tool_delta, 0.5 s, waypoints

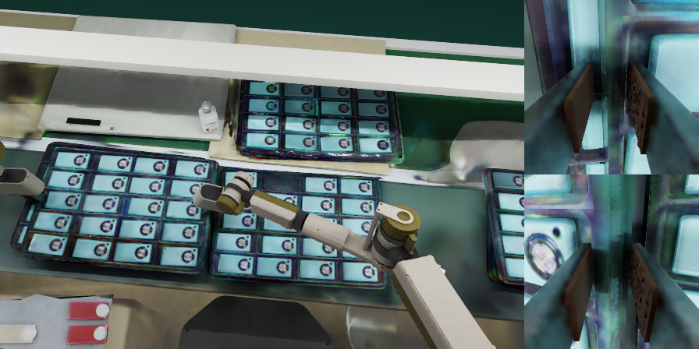R -150 1182 435, -38 92 7, 92 38 -8, 24. L -685 1179 476, 12 99 0, 99 -12 -9, 23. Camera 1261, 1 90 43, 100 -1 0

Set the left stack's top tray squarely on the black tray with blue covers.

R500500501500500500495 L500500500500500500494
